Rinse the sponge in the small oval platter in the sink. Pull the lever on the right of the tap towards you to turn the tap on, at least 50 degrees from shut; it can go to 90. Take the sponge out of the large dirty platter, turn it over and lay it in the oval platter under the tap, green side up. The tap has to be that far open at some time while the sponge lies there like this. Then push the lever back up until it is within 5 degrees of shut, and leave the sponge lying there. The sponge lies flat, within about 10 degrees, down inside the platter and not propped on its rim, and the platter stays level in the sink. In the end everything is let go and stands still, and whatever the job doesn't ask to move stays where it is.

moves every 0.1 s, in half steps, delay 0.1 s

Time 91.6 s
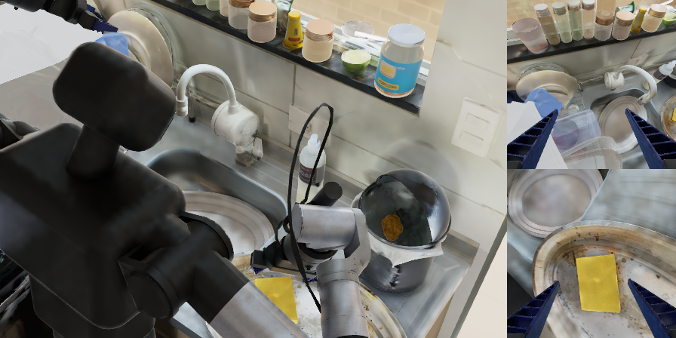C544 R509775451475592530597526501104e529717370 L419677552564561547561498420103e329675505

R479526463470484481500e530490553
R491518465474486479500e526488550
R502514465477488478500e522484543
R510508468482490479500e517484535
R515504473484494481500e514484530
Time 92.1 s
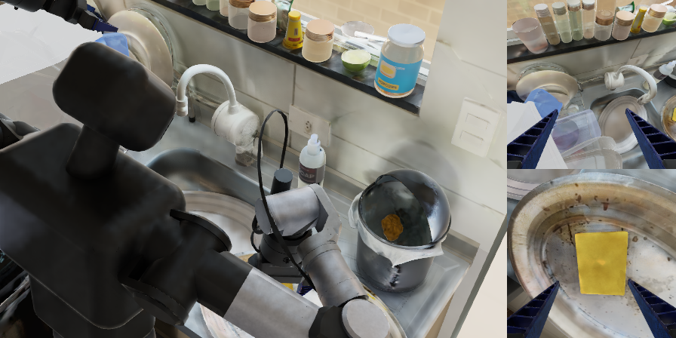C544 R508780442490599506599509507104e535714382 L419677552564561547561498420103e329675505

R514502479488496482500e511486526
R512500486492496487500e508490519
R506500491495496493500e504494509
R504500497e503496504
R502500498
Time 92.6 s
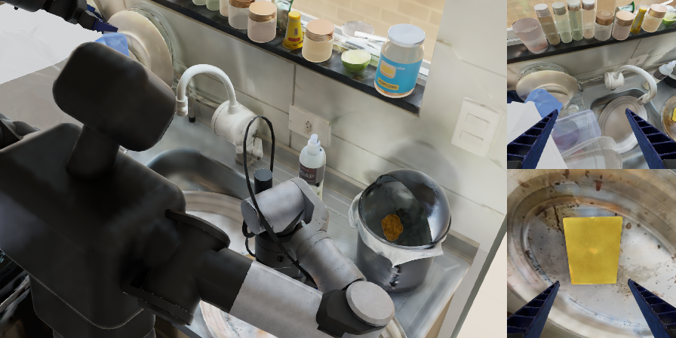C544 R510780439500600499600500510104e537712387 L419677552564561547561498420103e329675505

hold
hold
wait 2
R498514500500500500493
R498526500500502500493
R497528496e504488499
